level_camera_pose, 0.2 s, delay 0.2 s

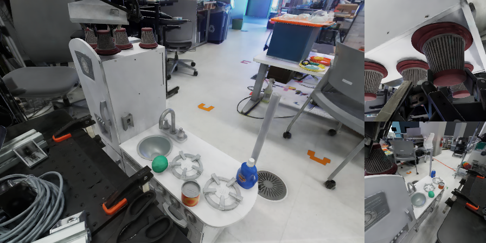R -265 134 686, -22 77 60, -95 -4 -30, 46. Camera 595, 2 59 81, 100 -3 0
R434533421478577560405496470046

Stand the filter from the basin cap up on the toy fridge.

R435536427482576562404500472006
